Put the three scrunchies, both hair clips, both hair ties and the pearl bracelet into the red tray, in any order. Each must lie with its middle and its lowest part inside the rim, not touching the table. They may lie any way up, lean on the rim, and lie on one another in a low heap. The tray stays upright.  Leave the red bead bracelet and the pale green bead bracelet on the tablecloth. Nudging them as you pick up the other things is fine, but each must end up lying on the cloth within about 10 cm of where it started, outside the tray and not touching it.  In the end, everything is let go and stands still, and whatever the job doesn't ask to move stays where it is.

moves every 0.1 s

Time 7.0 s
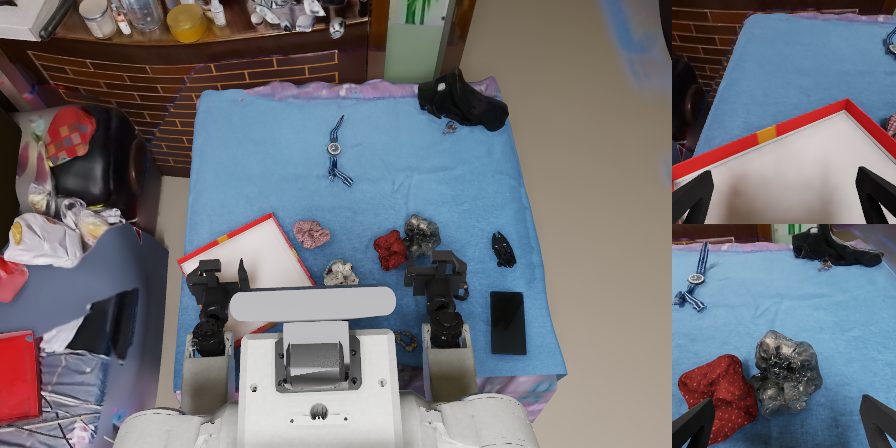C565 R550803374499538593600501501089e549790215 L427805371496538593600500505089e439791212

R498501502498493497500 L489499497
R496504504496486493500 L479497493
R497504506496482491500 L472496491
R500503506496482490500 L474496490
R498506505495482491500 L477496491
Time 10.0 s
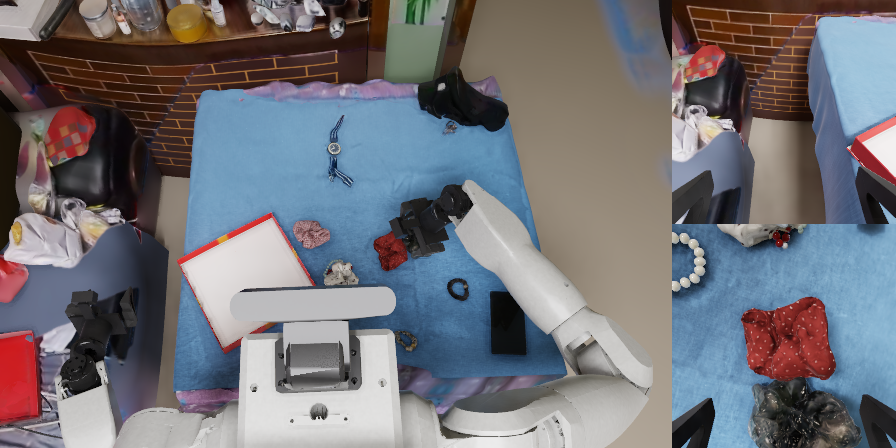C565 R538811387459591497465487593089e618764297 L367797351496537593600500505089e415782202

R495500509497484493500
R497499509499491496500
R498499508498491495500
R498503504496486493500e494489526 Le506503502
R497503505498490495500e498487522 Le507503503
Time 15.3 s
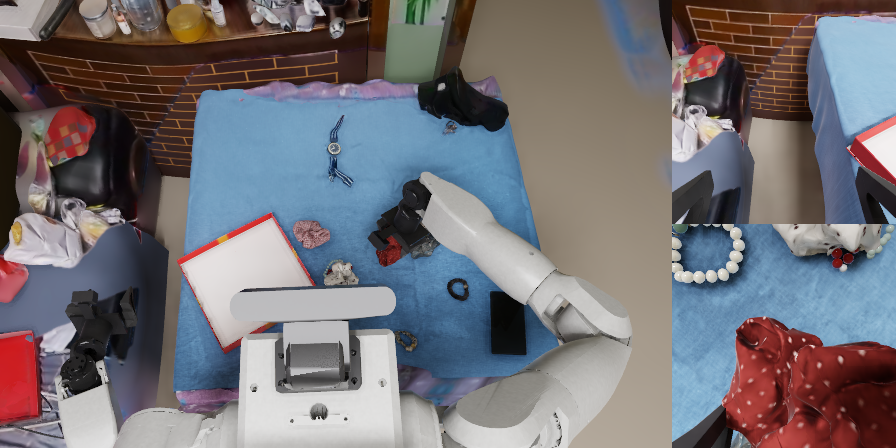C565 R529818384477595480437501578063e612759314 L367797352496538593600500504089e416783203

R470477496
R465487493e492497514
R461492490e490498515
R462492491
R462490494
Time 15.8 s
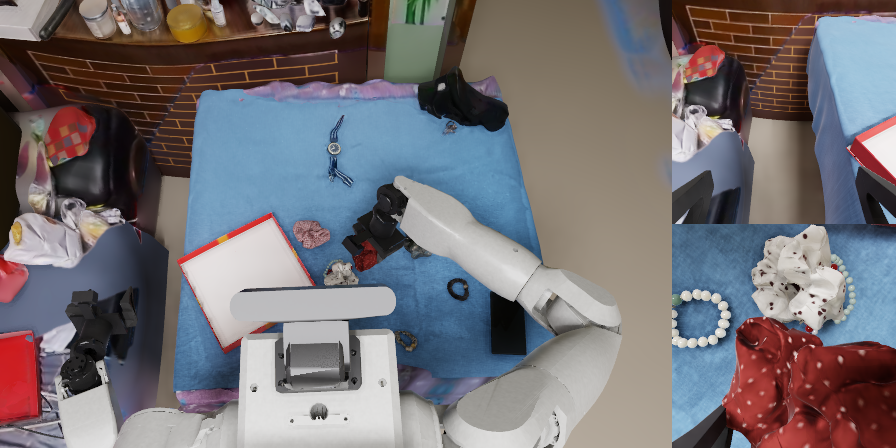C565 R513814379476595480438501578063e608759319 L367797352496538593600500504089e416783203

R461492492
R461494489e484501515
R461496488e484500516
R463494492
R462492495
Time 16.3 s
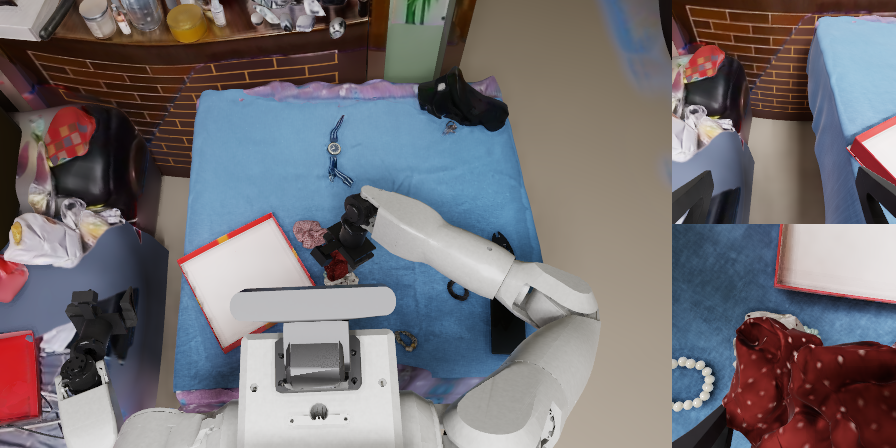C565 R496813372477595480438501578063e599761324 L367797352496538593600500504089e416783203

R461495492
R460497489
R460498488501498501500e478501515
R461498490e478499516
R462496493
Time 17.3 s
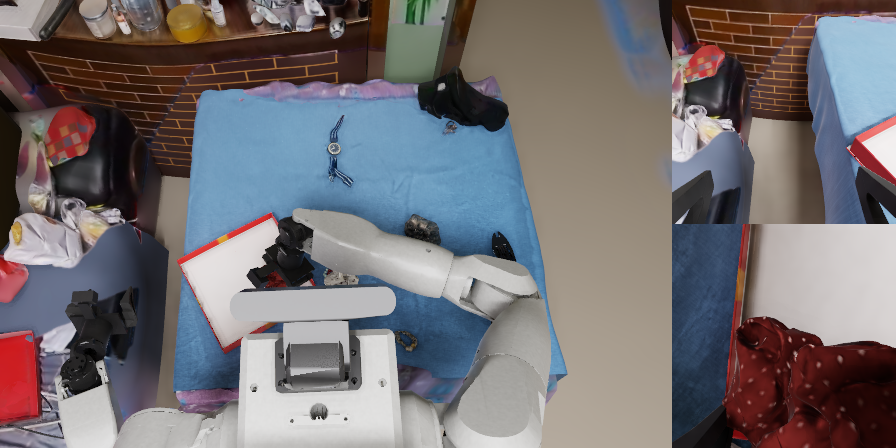C565 R463814360476595480437500577063e577767332 L367797352496538593600500504089e416783203

R461501490e470500511
R462500490
R461499491
R461500491
R462502489
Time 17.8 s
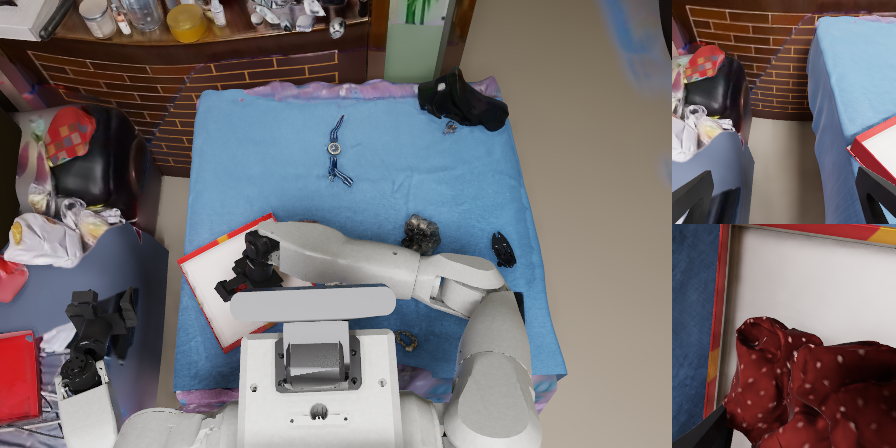C565 R444816353476595480437500577063e561769335 L367797352496538593600500504089e416783203

R462504489501498500500
R464506490
R476504493
R485509496
R490517498
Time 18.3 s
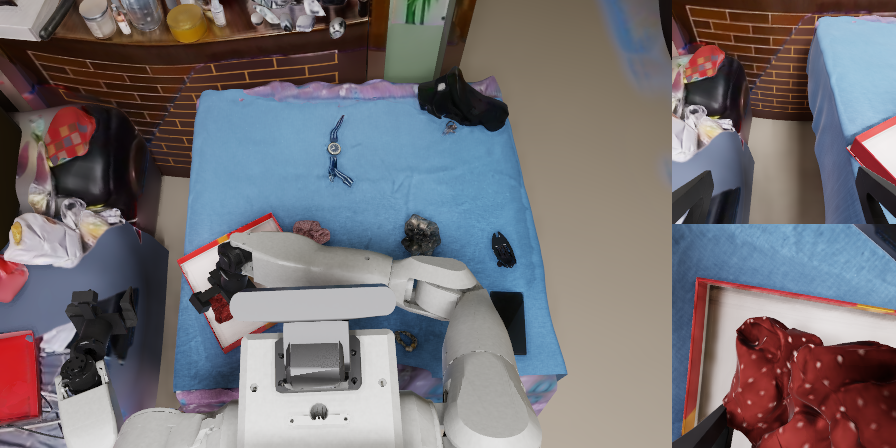C565 R431819349476595480435499576063e550770335 L367797352496538593600500504089e416783203

R491520499
R493514496
R494510496
R496508499
R498508500
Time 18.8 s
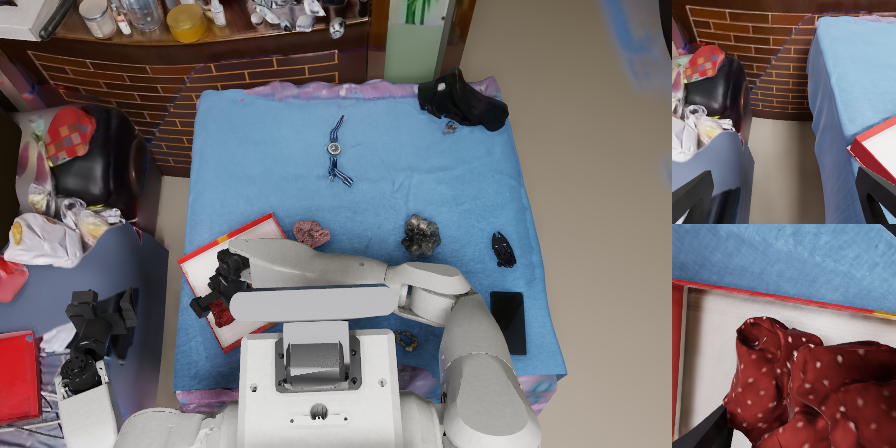C565 R430827349477595481436500576063e547773332 L367797352496538593600500504089e416783203

R499508501e497506493
R498506500e497506493
R498507498
R498506499
R498505501
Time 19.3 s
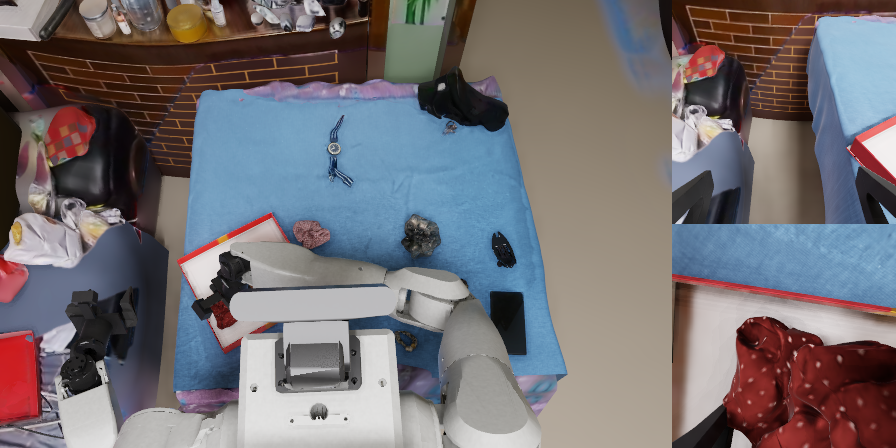C565 R430831349477595481436500577063e547775330 L367797352496538593600500504089e416783203

R498503501500500501527
R498500500500500501527
R498499499500500501517
hold
hold
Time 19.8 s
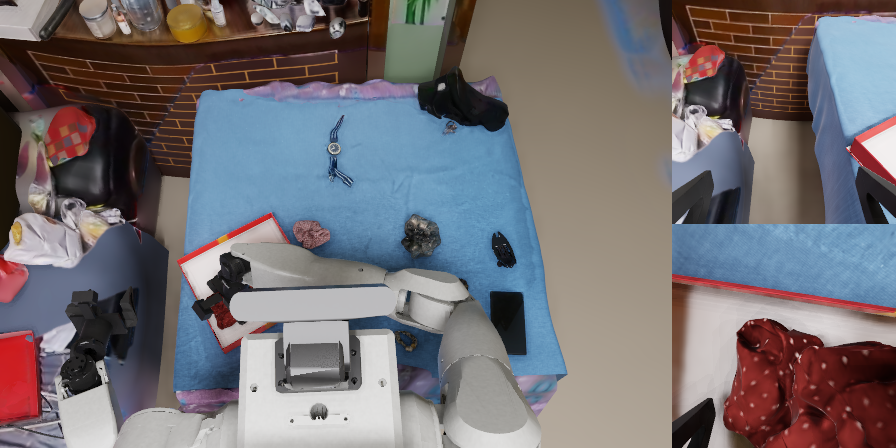C565 R430831348476595480436500577089e547775330 L367797352496538593600500504089e416783203

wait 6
R500478500
R500456500
R506450501501497500500
R513456506502494501500
R528478502501491500495
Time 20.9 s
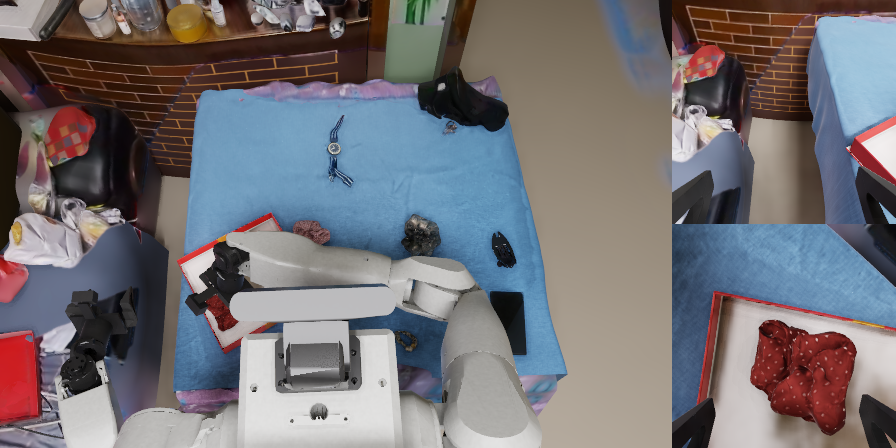C565 R430814347476595479432498573089e549770335 L367797352496538593600500504089e416783203

R539495499501488499495
R543503495500487498500
R542503495500485498500
R539500496500483500500e533481510
R538500498500484500495e533478511
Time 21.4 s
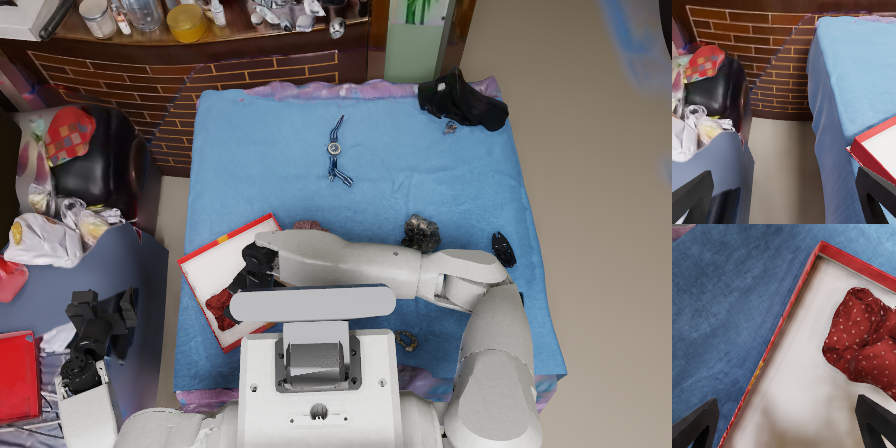C565 R450814343483595472414499550083e565765337 L367797352496538593600500504089e416783203

R540500501501486499495
R540500500501487499500
R540501496501486499500
R540503494500485499500e531480504
R540502496500485499500e530477504
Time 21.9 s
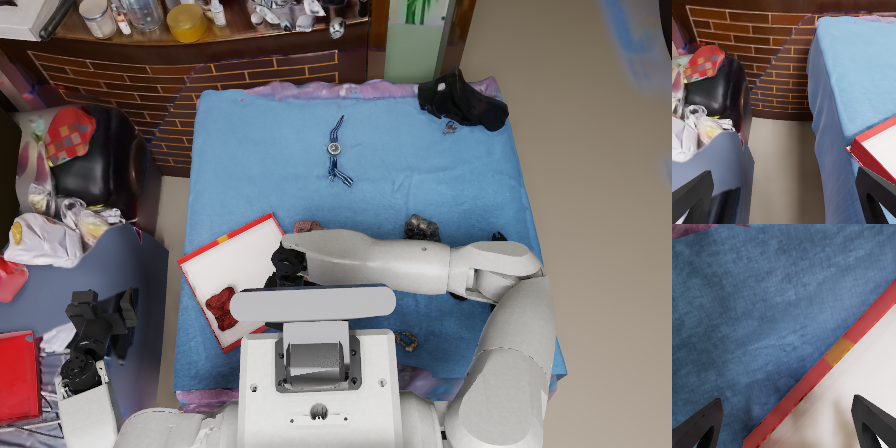C565 R469816340492595469403500525079e580758339 L367797352496538593600500504089e416783203

R539499501501486500495
R538498501501487500495
R540502497501486499495
R540503494501485499500
R540503496501486499500
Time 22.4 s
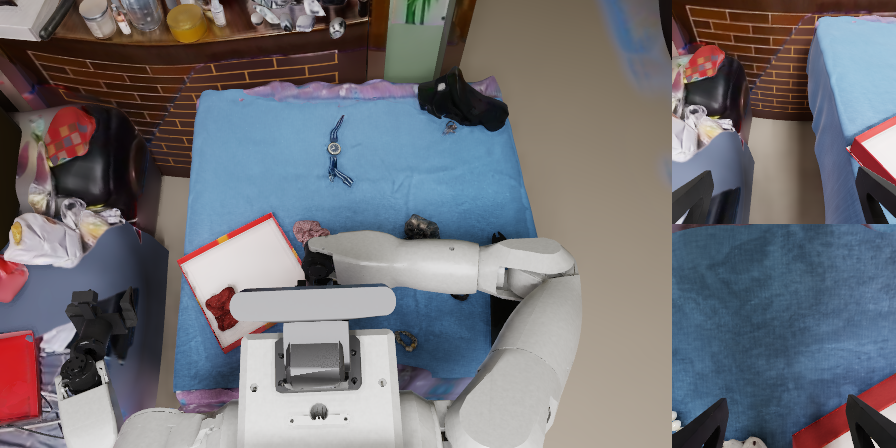C565 R487817338499595468400498499072e593751337 L367797352496538593600500504089e416783203

R539501498501486499500
R540501498501486499500
R539501497501486499500
R540502496501486499495
R539502497500486499495
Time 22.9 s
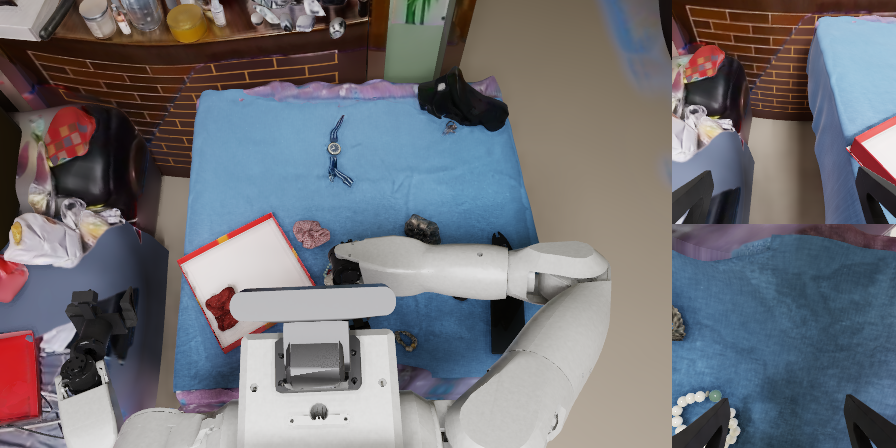C565 R506818336507595469404498472069e606745332 L367797352496538593600500504089e416783203

R539501496500486499494
R539501497501486500500e526493480
R538501497501486500500e525493479
R535503495500488499500
R526503494500492499500
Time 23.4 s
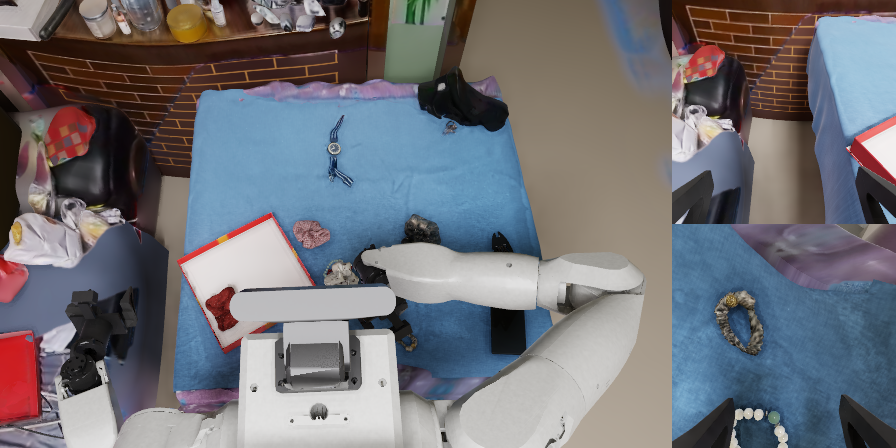C565 R523819335515595473413499450064e617741325 L367797352496538593600500504089e416783203

R520501496500494499500
R518501497500494500500
R515501499501494500500
R514501499501495499500
R511501497500496499500
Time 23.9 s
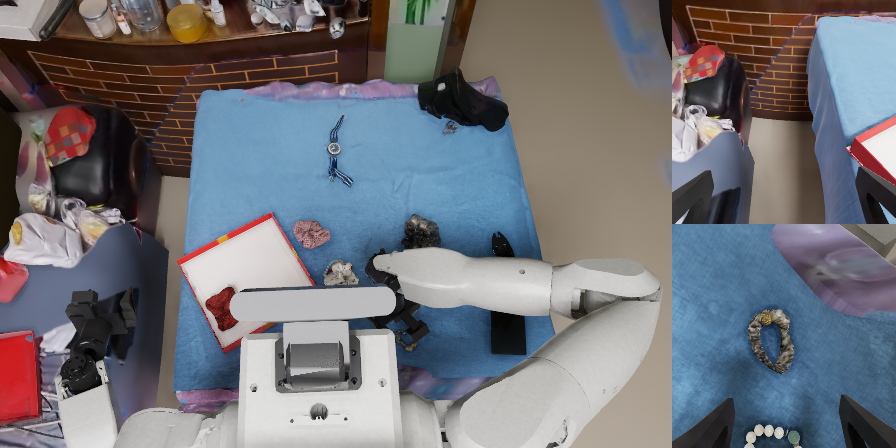C565 R530819334517595475419499441064e621739321 L367797352496538593600500504089e416783203

R509501497
R509500499500497500500
R510501499500497500500
R509501498500497500500
R507501498
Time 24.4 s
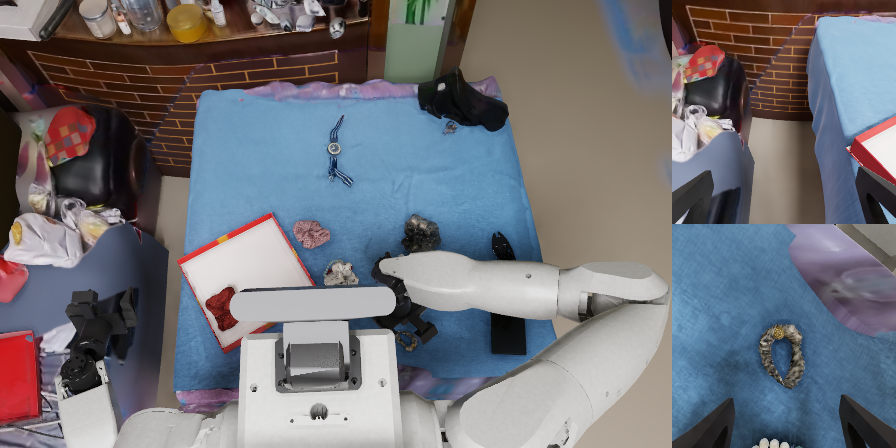C565 R534820332519595474422498437064e624738320 L367797352496538593600500504089e416783203

R503499500
R500497506
R500498504
R501499502
R501499502
R500499502
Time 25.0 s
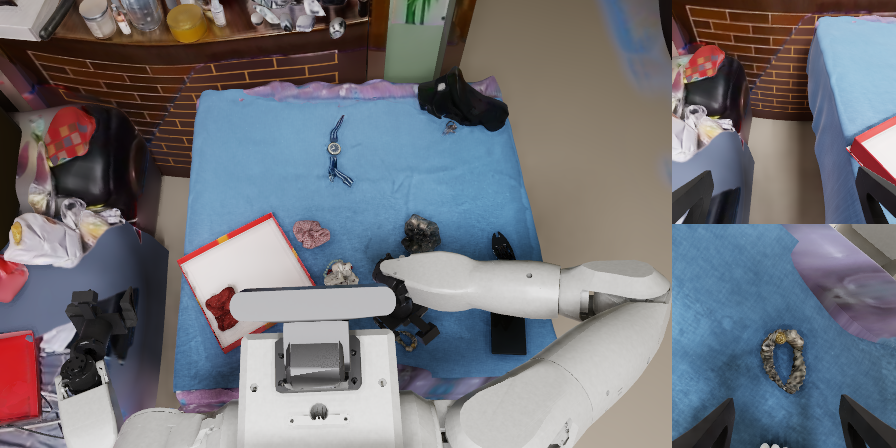C565 R534820333519595475422499437064e624737320 L367797352496538593600500504089e416783203

hold
hold
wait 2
R503514497
R506528494
R507532491
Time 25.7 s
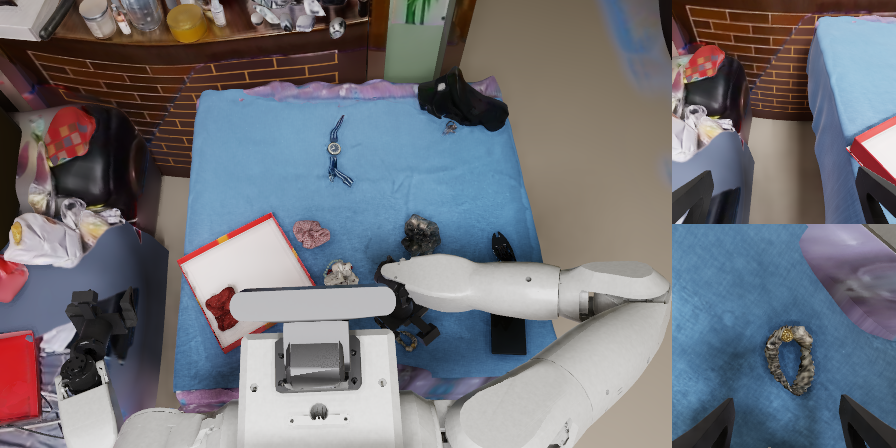C565 R536825333518596477422500437064e624737319 L367797352496538593600500504089e416783203

R507531488
R503521491
R502514494
R501509496
R501507497
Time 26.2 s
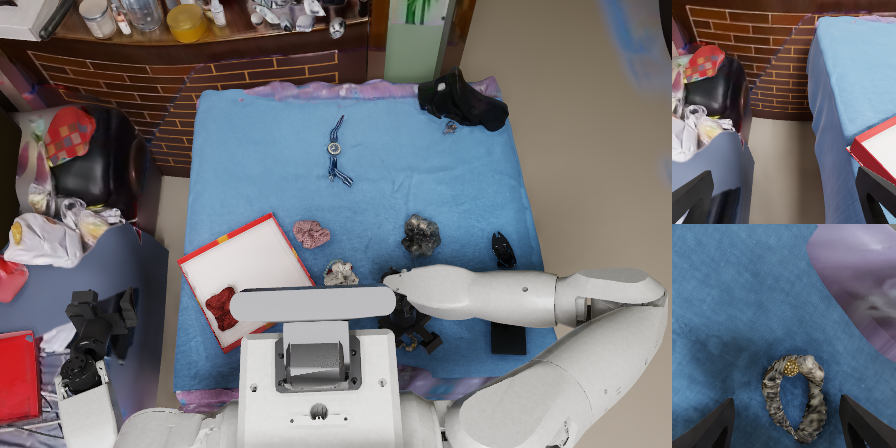C565 R538833331519595476422500437064e624740317 L367797352496538593600500504089e416783203

R500506496
R500505496
R500504497499500500495
R500503497499500500495
R500502498500500499490
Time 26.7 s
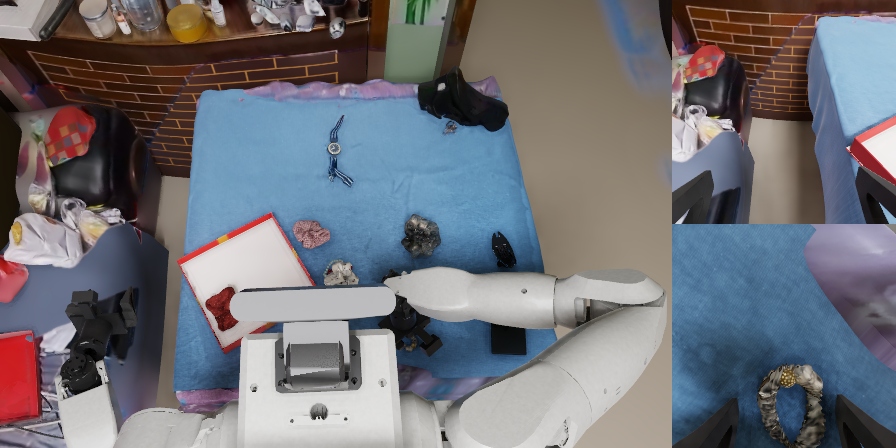C565 R538835330519595476422499437057e624741317 L367797352496538593600500504089e416783203

R499501499500500500490
R499501498500500500490
R500500499500500500490
R500500500500500500490
R500500500500500500490
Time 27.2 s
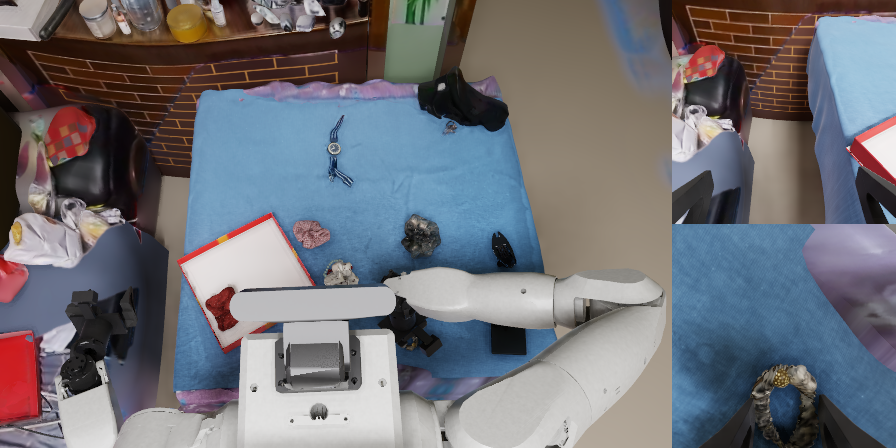C565 R538835330519595476422499437037e624741317 L367797352496538593600500504089e416783203

R500500500500500500490
R500500500500500500490
R500500500500500500490
R500500500500500500495
R500500500500500500495
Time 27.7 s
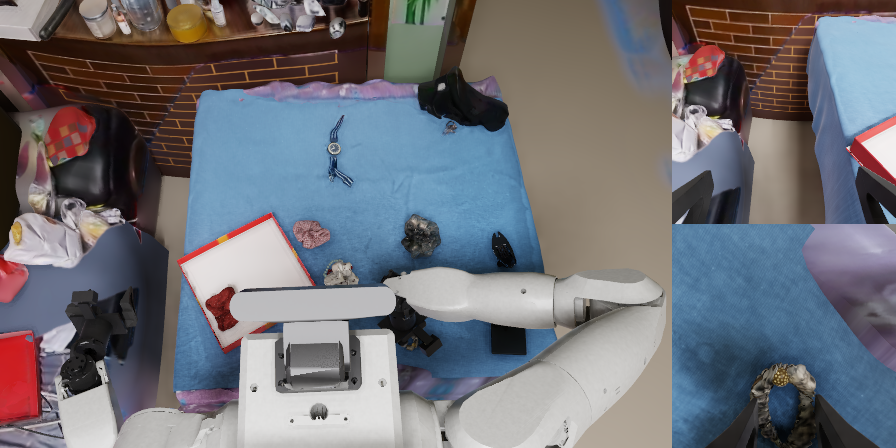C565 R538835330519595476422499437034e624741317 L367797352496538593600500504089e416783203

R500499500500500500495
R500497500500500500505
R500491499
R501485500
R500471501
R501462503e509489495
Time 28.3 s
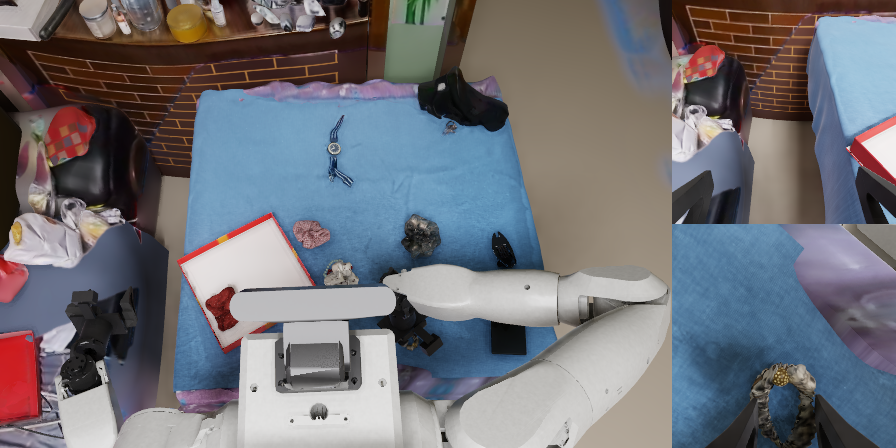C565 R537827329519595475423499437034e625738318 L367797352496538593600500504089e416783203

R501473504e507495494
R501492501
R503504493
R501502497
hold
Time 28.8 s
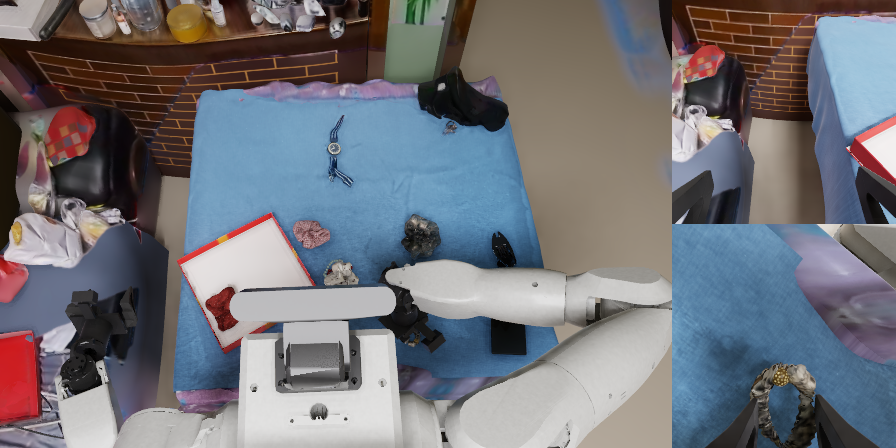C565 R537823330519595476423499437034e626737317 L367797352496538593600500504089e416783203

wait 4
R487497506500508500500
R474494513500516500500
R466492519500519500500
R464490521501519500500e479514517
R466491521501519500500e480515513
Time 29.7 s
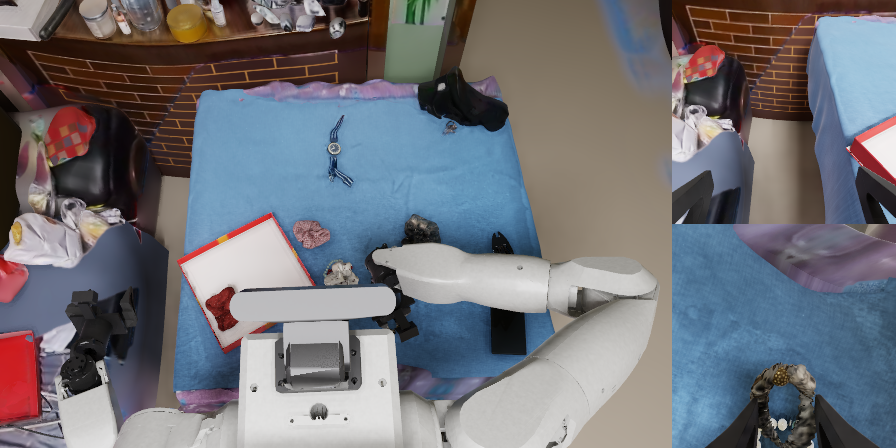C565 R525819338511595472407500463034e619740323 L367797352496538593600500504089e416783203

R467494515500519500500
R468497509498518500500
R466494513499518500500
R466492518500519500500
R466493517500519500500
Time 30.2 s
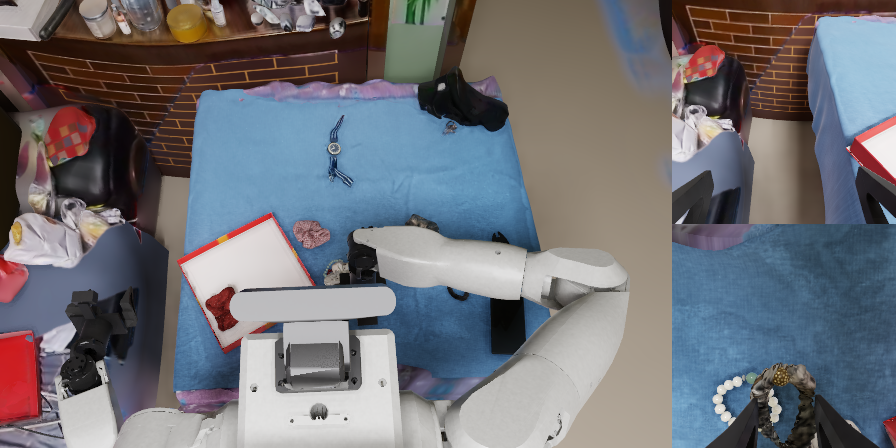C565 R509816345501595469400500497034e610745329 L367797352496538593600500504089e416783203

R466493516500519500500
R466493515500519501500
R465494515500519501500
R466495515500519500500e479502515
R465499515499519500500e477503515
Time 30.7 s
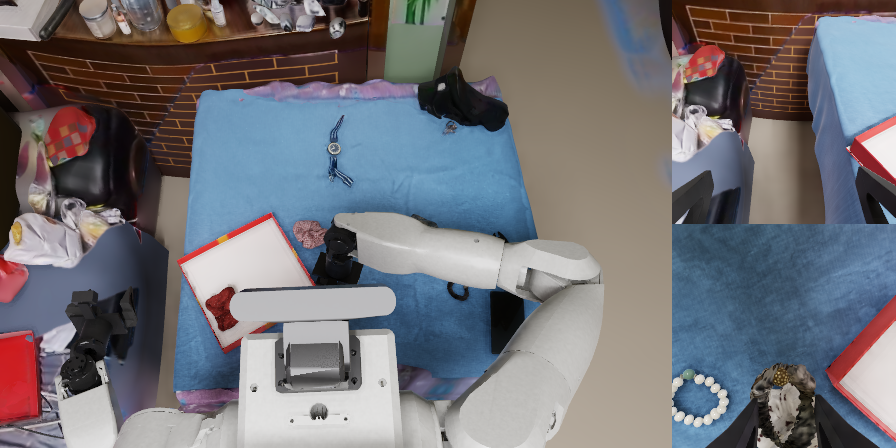C565 R494813352490595471404499530034e601748334 L367797352496538593600500504089e416783203

R466500516500518500500
R466502519500519500500
R465504516500518501500
R466509513499518500500
R466510511499519500500
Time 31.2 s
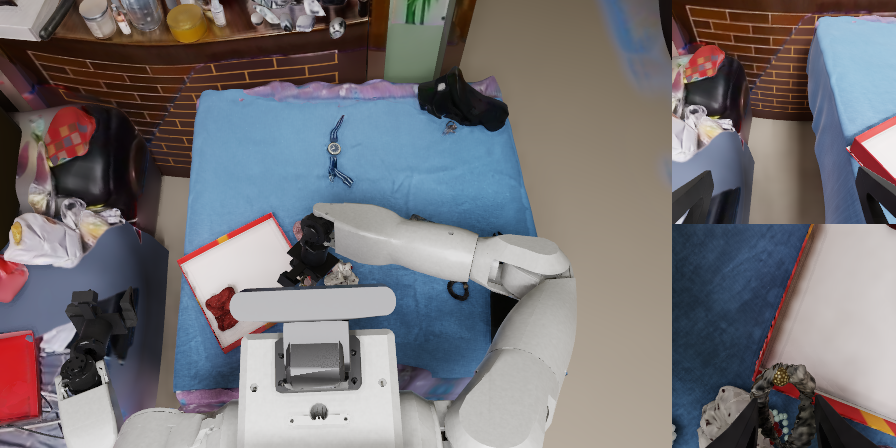C565 R476816362481596478422499563034e588753338 L367797352496538593600500504089e416783203

R466509513499520500500
R466508513499519501500
R466509514499518501500
R467511512499518500500
R479508504499510500500
